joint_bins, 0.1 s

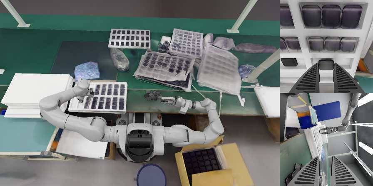R joints -82 -71 -19 -77 -80 79 -63, 367 -200 170, 20 98 -4, 18 0 98, 34. L joints -62 74 175 -118 7 38 -65, 395 538 79, 3 39 -92, -100 4 -1, 42. Camera -181 7 1311, 47 -1 -88, 1 -100 1

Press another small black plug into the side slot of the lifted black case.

128 128 128 128 128 128 128 76 130 128 127 128 128 128 129 81
